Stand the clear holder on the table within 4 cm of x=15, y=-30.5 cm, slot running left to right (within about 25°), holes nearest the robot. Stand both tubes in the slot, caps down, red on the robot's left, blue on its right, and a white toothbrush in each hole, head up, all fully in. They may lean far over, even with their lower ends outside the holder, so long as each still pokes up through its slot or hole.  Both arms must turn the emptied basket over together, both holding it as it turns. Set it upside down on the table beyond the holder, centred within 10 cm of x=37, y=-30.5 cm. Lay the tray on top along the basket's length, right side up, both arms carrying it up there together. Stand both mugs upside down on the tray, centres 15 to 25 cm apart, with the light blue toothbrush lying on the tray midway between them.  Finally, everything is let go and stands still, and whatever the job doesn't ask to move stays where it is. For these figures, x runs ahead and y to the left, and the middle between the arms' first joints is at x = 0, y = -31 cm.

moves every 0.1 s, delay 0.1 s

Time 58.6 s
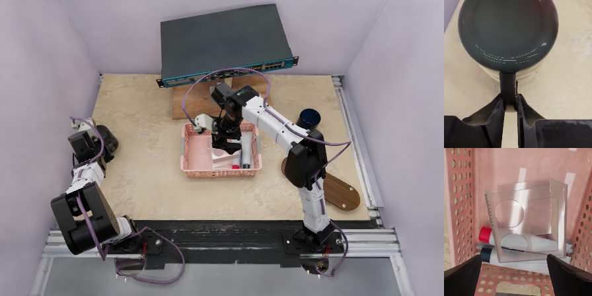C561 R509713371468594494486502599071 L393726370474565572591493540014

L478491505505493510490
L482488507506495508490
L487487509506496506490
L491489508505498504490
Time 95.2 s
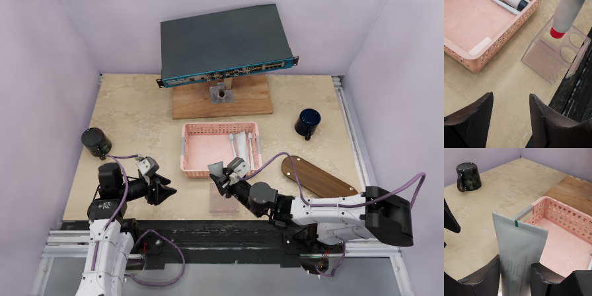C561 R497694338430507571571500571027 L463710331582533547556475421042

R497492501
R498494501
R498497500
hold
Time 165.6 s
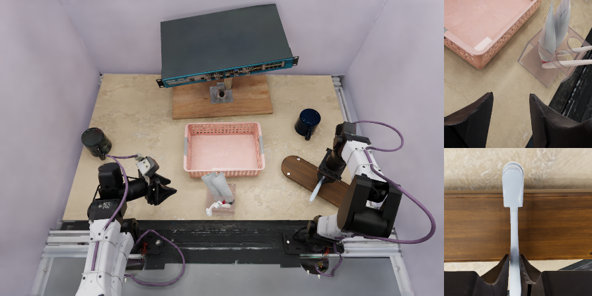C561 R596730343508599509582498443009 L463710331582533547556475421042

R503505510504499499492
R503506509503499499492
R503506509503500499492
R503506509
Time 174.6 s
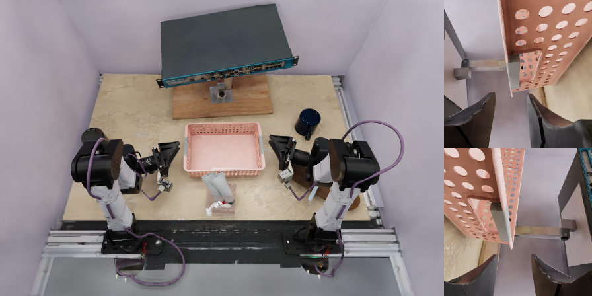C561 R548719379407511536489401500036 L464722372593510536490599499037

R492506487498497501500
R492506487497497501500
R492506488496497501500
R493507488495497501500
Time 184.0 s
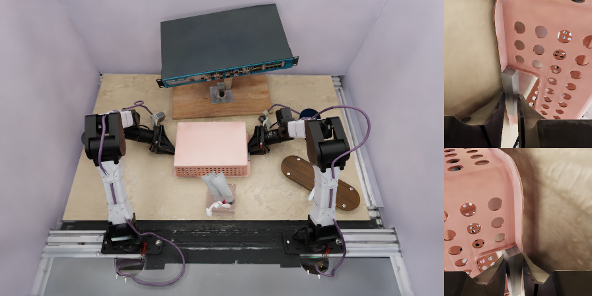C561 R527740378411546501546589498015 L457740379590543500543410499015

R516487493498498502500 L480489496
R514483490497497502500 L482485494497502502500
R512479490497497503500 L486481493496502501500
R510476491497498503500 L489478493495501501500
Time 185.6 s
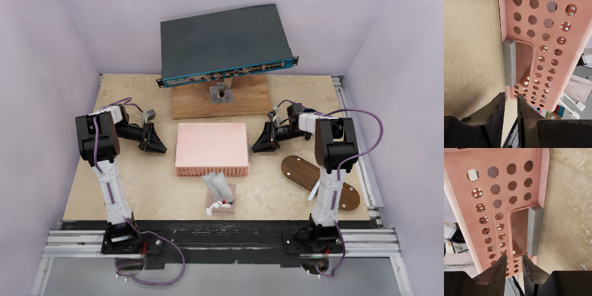C561 R535732378410544500544590499015 L449735378590544498544410502015

R500505498 L500496502
R500505498 L500497501
R500505498
R500504498
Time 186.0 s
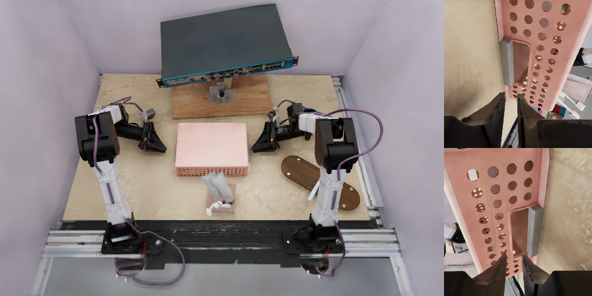C561 R535732378410544500544590499015 L449734378590544499544410500015

R500504498
R500504498
R500504498
R500504499
R500503500
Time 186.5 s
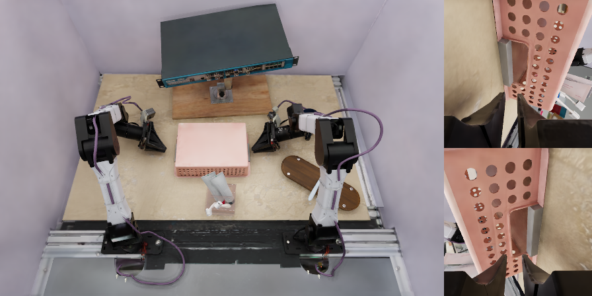C561 R535733377410544500544590498015 L449734378590544499544410500015

R500503500
R501503500
R501503500
R501502500
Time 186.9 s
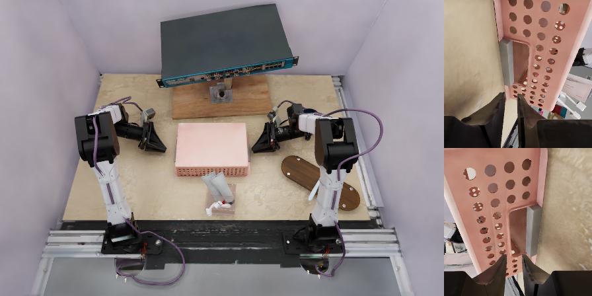C561 R535733377410544500544590498015 L449734378590544499544410500015

R500502500
hold
hold
hold
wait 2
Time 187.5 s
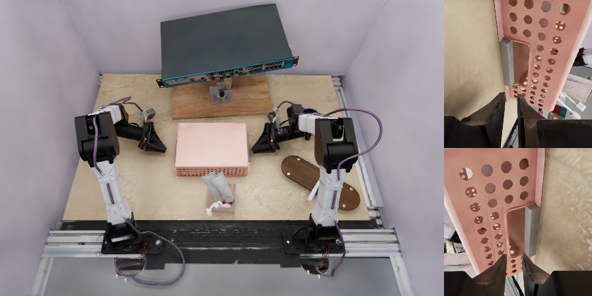C561 R535733377410544500544590498015 L449734378590544499544410500015

hold
L504489493502503502500
L508478487504506504500
L513466480507510506500
L516458477509513507500
L520458473509515508500
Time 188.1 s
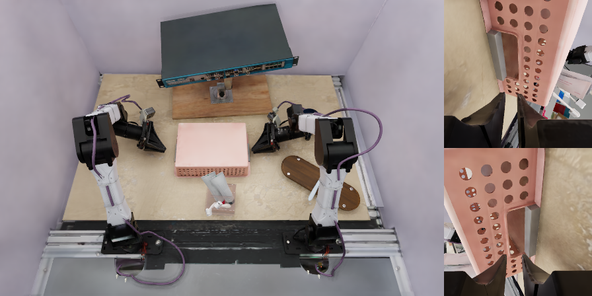C561 R535733377410544500544590498015 L449729375588547498547412495015

R508495495502499496500 L524463469509517508500
R516491489504499493500 L525469467509518508500
R518490487505499492500 L521477472508516507500
R528483482508498489500 L520482477508515506500
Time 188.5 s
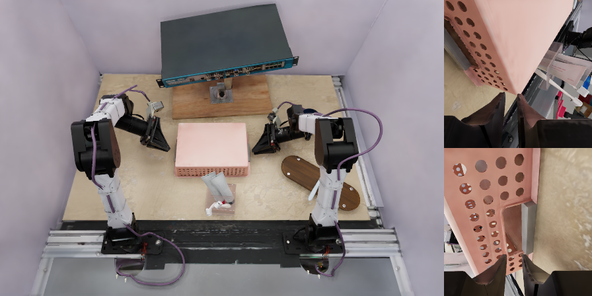C561 R536734376411546499546589498015 L457716369584554492551417478015

R534478478511497486500 L519486481508515505500
R539477474512496484500 L521487482509515504500
R543480471511496483500 L524488484510516503500
R544485469510495483500 L525488487512516503500
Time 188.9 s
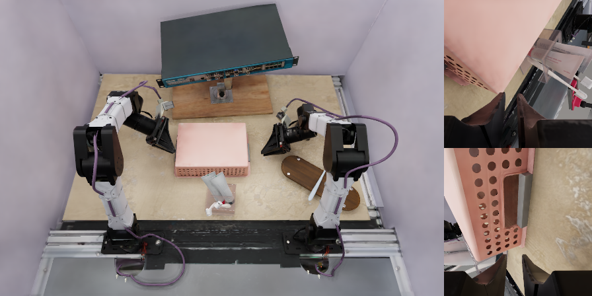C561 R545728372417556503556583506015 L463711364580558486551421464015

R545489468509494482500 L525489490512515502500
R533493473507494486500 L518493494510511502500
R534493474507494486511 L519494499511511501500
R536493473507494486511 L521494503513512500500
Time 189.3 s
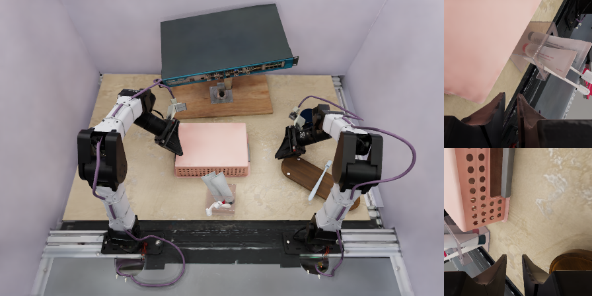C561 R556725366425566506566574514017 L470708360578560481546425453015

R543493469508494485508 L527494504516514499500
R534493475506495488500 L523493506515512499500
R534493474506494487516 L525494509515512498500
R535495472506493487516 L527493511516512498500
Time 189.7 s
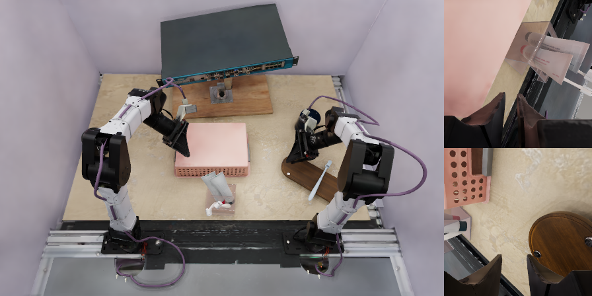C561 R567723360433574509574565520028 L476707358576561477541429443015

R541496468506493485511 L533493512518513497500
R534495473505494488500 L528496510514511497500
R533496473505493488515 L529499511514511497500
R534498471505492487515 L531500513514511496500
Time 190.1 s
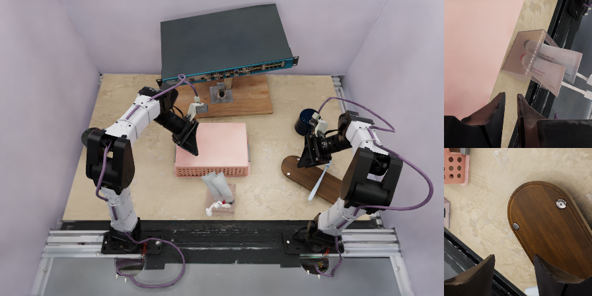C561 R577721355441580512579555526044 L484705359575562476533435432015

R540499467505493486511 L538501515516513495500
R532498473504494488500 L533504512513512496500
R531499473504493488516 L535507513512511496515
R532502471504492488516 L537508514512511495515
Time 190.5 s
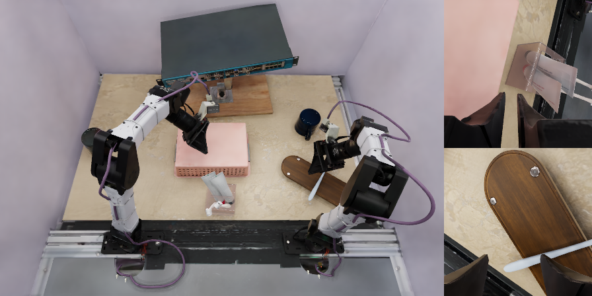C561 R588721349449585515584545531059 L492704360575562476523441422017

R538503466504492487511 L544507515514513494511
R531501472503493489500 L538506512512511495500
R530502473504492488515 L539507512512511494515
R530504471504491488515 L541508513513511494515
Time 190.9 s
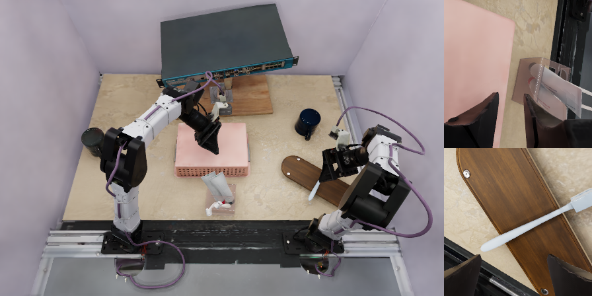C561 R598722343457589518587534535074 L502705361574561473513447416031

R536506466504491487511 L549509514515512493511
R530504473503493489500 L542509511512511494500
R528506474503491488500 L543510510512511493516
R528509473504491487500 L544511513513510493515
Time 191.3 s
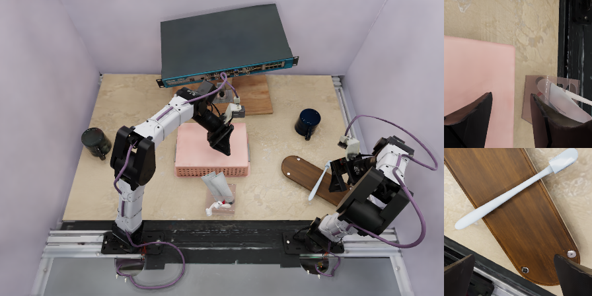C561 R608723336465591521588525539087 L512707362575560471503454411046

R534512469505491486500 L551512513515511491511
R530508476504493488500 L543510509513510493500
R528510480504491488500 L545512508513510493516
R525513480504491488500 L546512511514510492516
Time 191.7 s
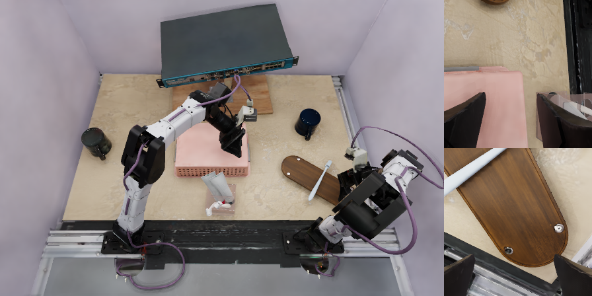C561 R616726328473593523589515543087 L523709363575559470493462408061

R527517475504491487500 L552515513516510491511
R522512480503493489500 L542515510513509493500
R516513490502493490500 L543517509513508493512
R508517496501494493500 L544517512515508493512
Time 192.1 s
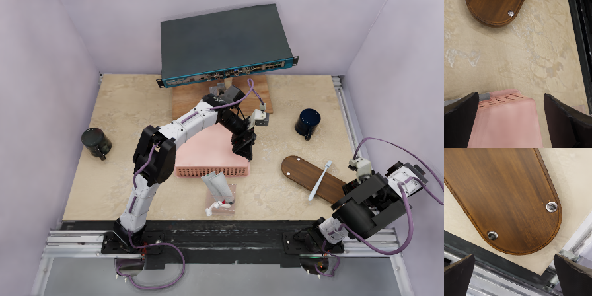C561 R622731322479594526588507547087 L534712364576557468483470406076

R504523496500496495500 L551519514517509491509
R503518497500497496500 L543517510514508493500
R499514501502498497500 L541522510515507493500
R495510505503499499500 L540524513516507493500
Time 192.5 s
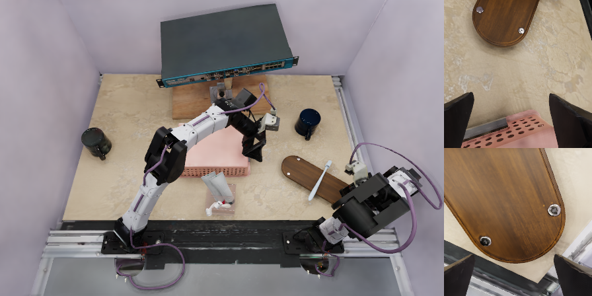C561 R623736322481595526587504550087 L544717366577556468476480405086

R489509506504499501500 L543525517518506492500
R485505510511500505500 L537534515515506493500
R482502514516501508500 L526539510512504495500
R485499513516501508500 L518532508510503496500
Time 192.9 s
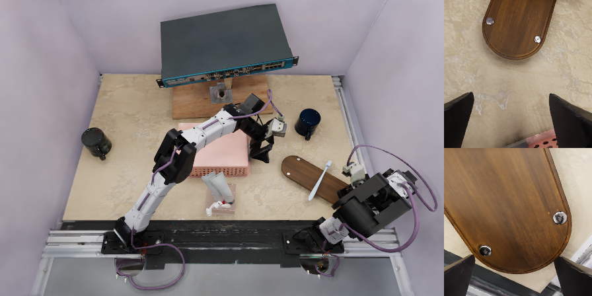C561 R621739323480593530586503550087 L552724369578556470470490405086

R482497513519501510500 L512530507508502497500
R481496514521501511500 L510531505506502497500
R482496513519500510500 L508530503505502498500
R480496514521500511500 L507531502504502499500
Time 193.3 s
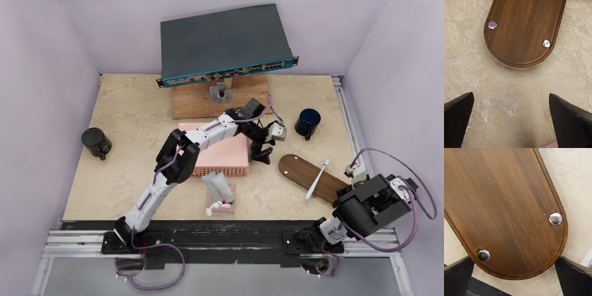C561 R618739325474586543588502548087 L553730370579555472469496405086

R479496515522500511500 L508528502503501499500
R480497513520500511500 L508523502504501499500
R480497512519500510500 L507520502503501499500
R482497512518499510500 L507518501503501500500
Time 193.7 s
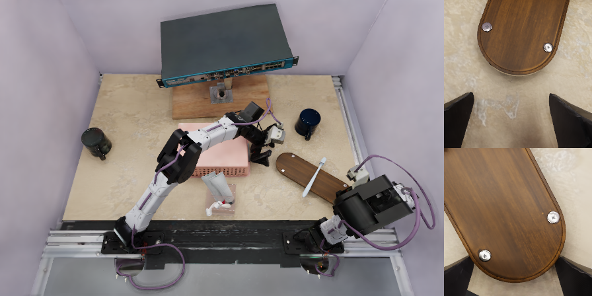C561 R615739328469576557589501546087 L553734370579555472469496405086

R482497511518500510500 L507516501503501500500
R483497510516500509500 L506516501
R483496510516500509500 L506515501
R483496510517501509500 L506514500
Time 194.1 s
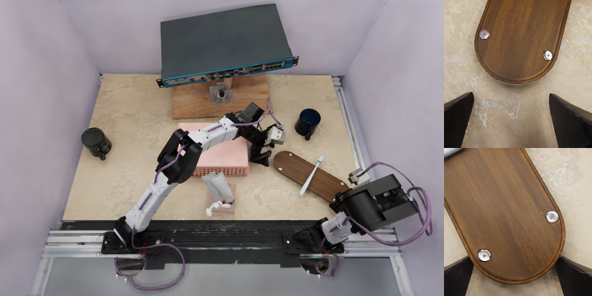C561 R613739330465566566589501546088 L554735371579555473469497405086

R485496508514501508500 L505508499
R487495506510501506500 L505501498
R489495505506500504500 L504496499
R490495504505500504500 L502496501
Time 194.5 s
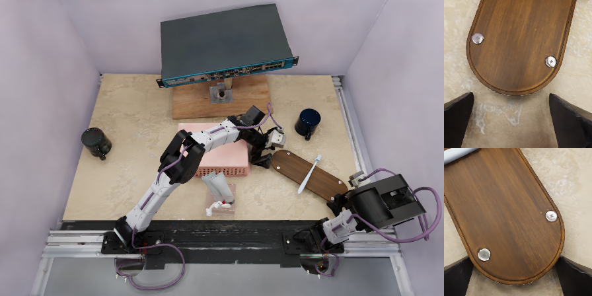C561 R611740331463559572589501546088 L555739370578556473468498405086

R490495503504500504500 L500496502
R490495503504500504500 L500496502
R491496503503500504500 L500496502
R493496502502501503500 L500497502
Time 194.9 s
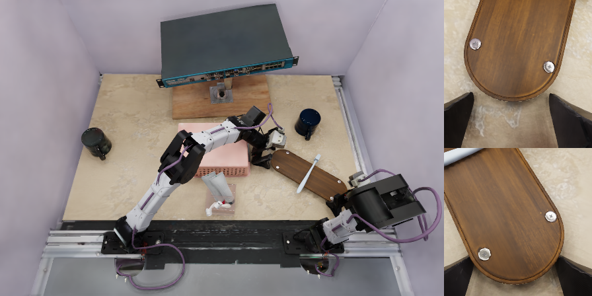C561 R610739332462557573589500546088 L555739370578556473468498405086

R495497501 L500497502
R497498500 L500497502
L499497502
L499498501
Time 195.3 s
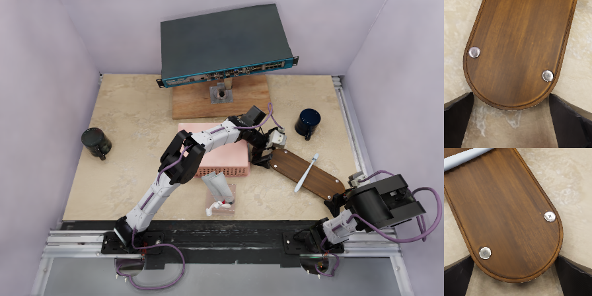C561 R609738332461554574589502546088 L555738370578556473468499405086

hold
hold
R502501499
R502502499
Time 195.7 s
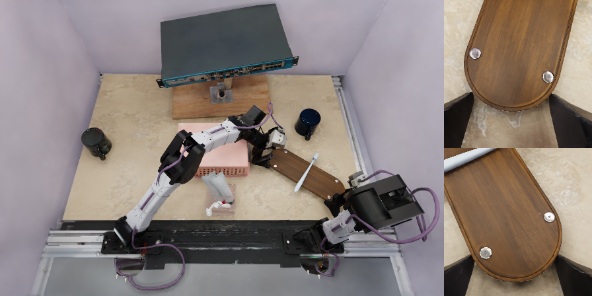C561 R609738332461554574589501546088 L555738370579556473468499405086

R501502499
R501502499
hold
R501501499
R500504501 L503501497
R499506503500499500500 L507503495
R498508505 L509505494
R498509506 L512507493500499499500
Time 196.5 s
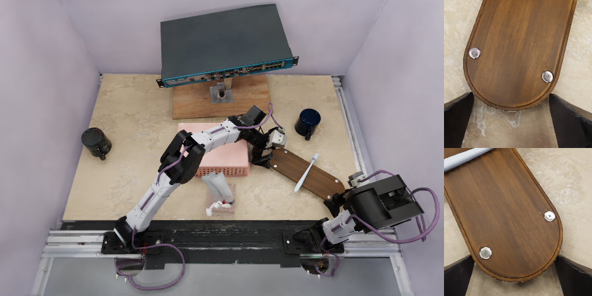C561 R608738332461554575589502545088 L555738370578556473468499405086

R498507505 L512507494
R499505504 L510507495
R499504502499499501483 L506508496500499500484
R498503501499499501483 L506508495499500500484
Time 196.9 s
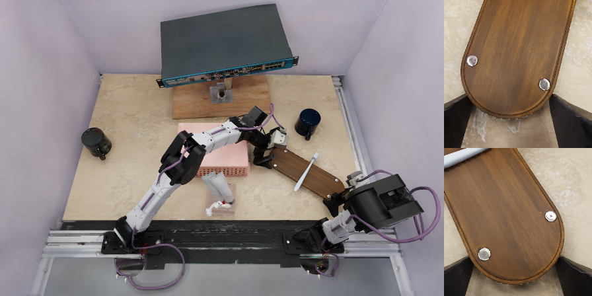C561 R608739333462554575589501545088 L557738370579555474469499405086

R498503501499499501484 L506507495499500500484
R497502501499499501484 L506507494
R497501501500499501485 L506506494499500499490
R496500500 L506504494
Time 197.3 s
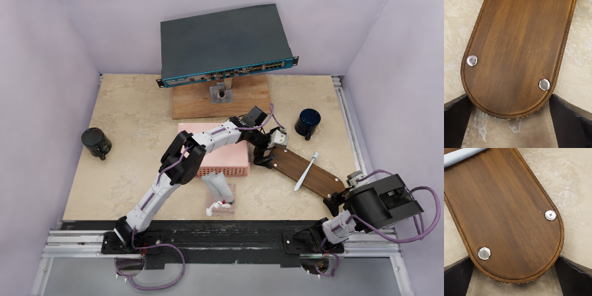C561 R609740334462554575589500545086 L557738370579555474469500405086

R495496501500498502490 L506500494498500497490
R494493501501498502490 L507496493498501496490
R493486502502498503490 L507487493497501495490
R492479503503498504490 L507478492497501494490
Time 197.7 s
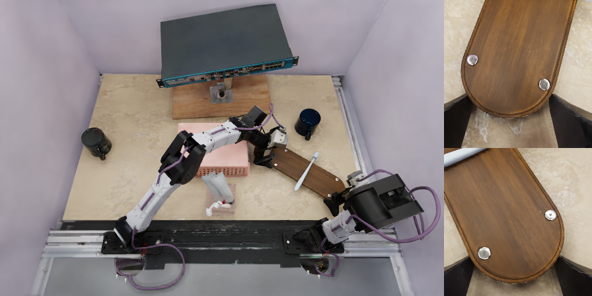C561 R609739334462554575590500545086 L557738371580554474470499405086

R491470504504498504490 L506467492497501492490
R489461504506499505490 L506455493496501490490
R486452507506498507490 L502443494497501489490
R485446510507497508487 L500430494498502488487
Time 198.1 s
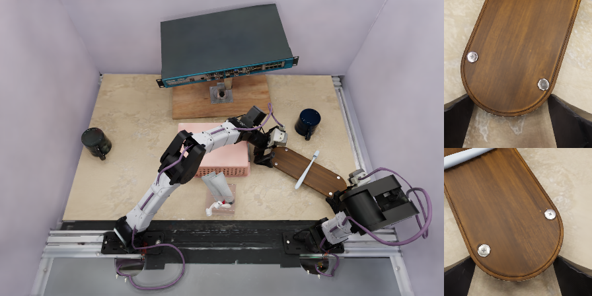C561 R609735334462554575589498546083 L557738371581553476474496404083

R484439516508495509489 L497417495500501487489
R484451515508496509490 L499423494502503487490
R481449518508495510491 L495422494501502488491
R477449522507491511492 L490424493501500490491
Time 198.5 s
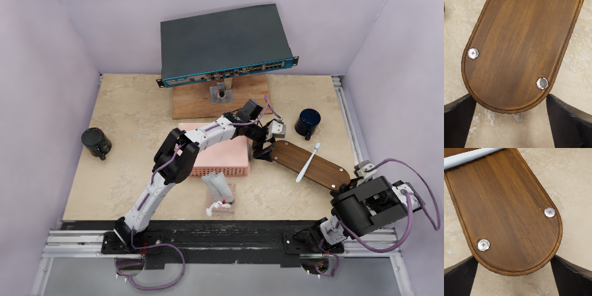C561 R609724337459552574587497550079 L555727374584551480478496402079

R475442528507486510493 L484424492500498491490
R469444534507482511494 L477426492501495491490
R464451536506482512500 L473431492502493491490
R468464528504487513500 L481444490502496492490
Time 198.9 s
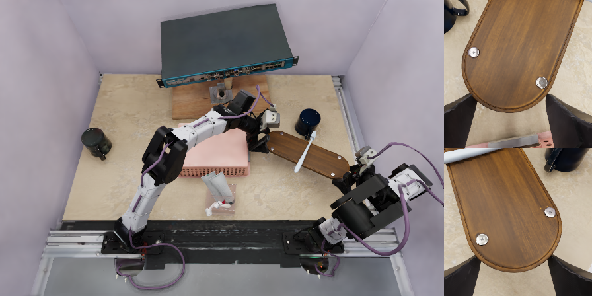C561 R606713344447551568577496563073 L547716376586550487488495401078

R465468528503488512500 L482450492504496491494
R462470529503488512500 L483453494505495490500
R463473525502489512500 L485457493505496490500
R461474527502488512500 L484452496507495488500
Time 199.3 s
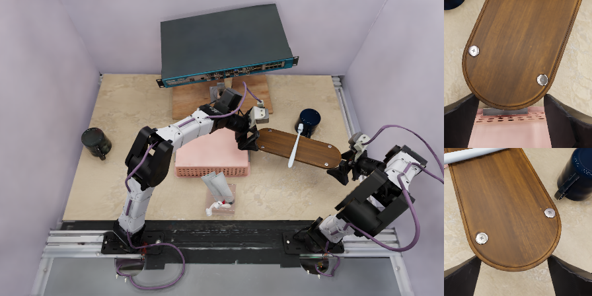C561 R599708352437551558566497575072 L536713376585553495500491400074

R461474529503488511500 L484448498510495487506
R464475526503490511500 L489450498510496487500
R459476526503489511500 L485449499511496487500
R457476526503489511500 L484450500512496487500
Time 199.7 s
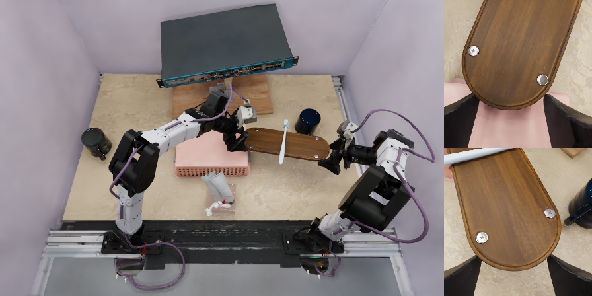C561 R591707359430551549557499582072 L526712375584554504511490401074

R460477523503490511500 L487454499511497487500
R455477522503489511500 L483455499512497487500
R452478520503489510500 L482456499513497487500
R456478517503491510500 L486459499512499487500
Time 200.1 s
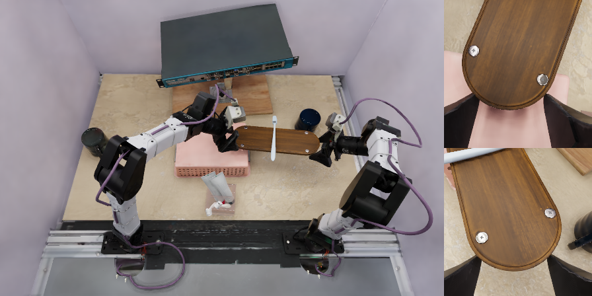C561 R583706365425551541548500588072 L516710374583555513521491403074

R452479516503490510500 L483458499513499488500
R451479516503490510500 L482459500513499488500
R455480514503491510500 L486461499513501488500
R451481513502490510500 L482462499513500489500
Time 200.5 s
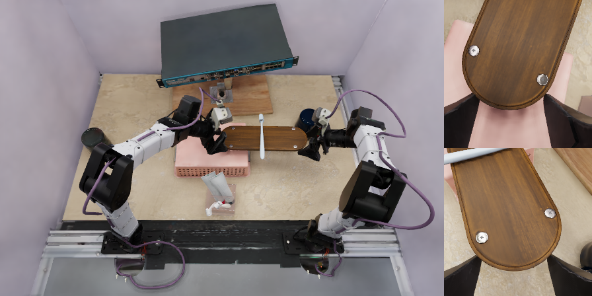C561 R572706370421551535540500591072 L505710373581555520529491405073

R449482513502489510500 L481463500513501489500
R454482511502490509500 L486465500513502489500
R450483510502490509500 L482465500513502489500
R448483509502489508500 L480466499513502489500
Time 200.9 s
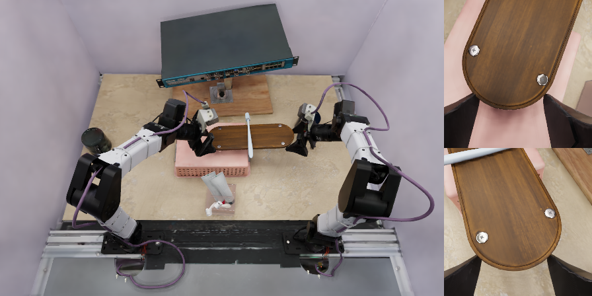C561 R562706373418549529534501594072 L495710372580555526536492407073

R453483507502490508500 L485467499513504489500
R449485507501489508500 L482468498513504490500
R447484508502489508500 L481468499513504490500
R452483508504489507500 L486471496512505490500
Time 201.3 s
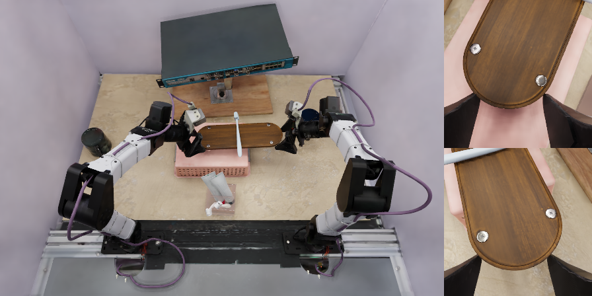C561 R552708375416550523529504596072 L484709373578554533543493410072

R448482509505489507500 L483473494511506491500
R447480511506489508500 L482476492510507491500
R451479511507489508500 L487477492509508491500
R448482510508490508500 L484484490508509491500
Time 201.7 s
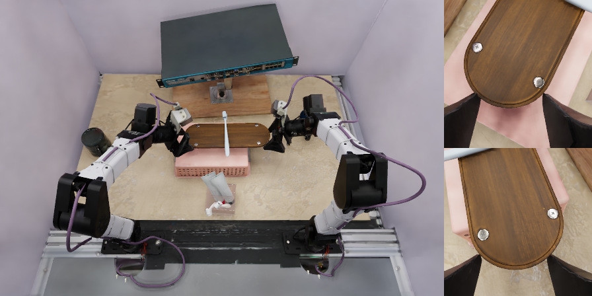C561 R542710376415551517524508597072 L473709373575552540549496413071

R448485509509492508500 L484489489508511491500
R451492509510492508500 L487499488507512491500
R456502507509493508500 L493506487506513492500
R470510505508494508500 L504509486506513492500
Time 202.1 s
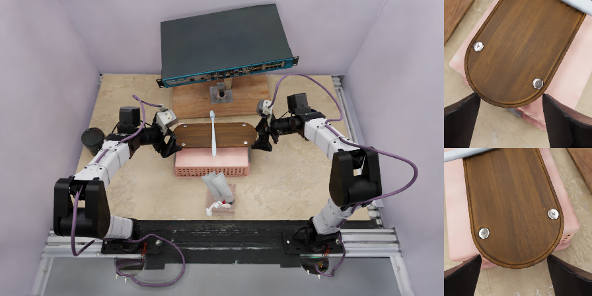C561 R531712377415550514521508597072 L463711374574551543551498414071

R479510506508495507500 L511511488506514491500
R484503508511494507500 L513507489506513490500
R487500509511494507500 L512507489504512491500
R490496508510494506500 L510504486501511492500
